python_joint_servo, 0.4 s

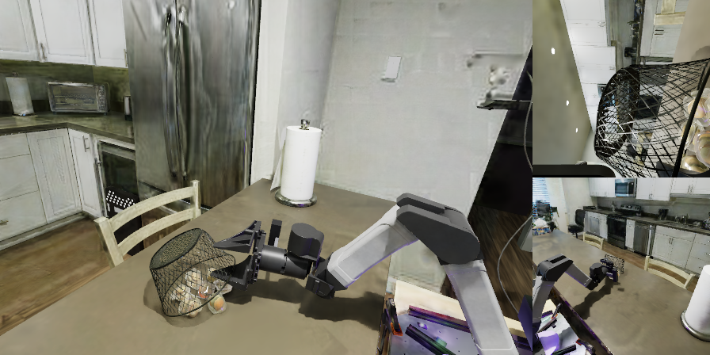R joints 5 122 66 61 -16 89, 561 134 115, 93 35 9, 9 0 -100, 74. Camera 254 533 499, 43 -83 -35, -88 -48 7
arm.servo_j([0.081, 2.123, 1.147, 1.066, -0.277, 1.556])
arm.gripper.move(0.074)

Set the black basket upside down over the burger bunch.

arm.servo_j([0.069, 2.130, 1.137, 1.043, -0.289, 1.563])
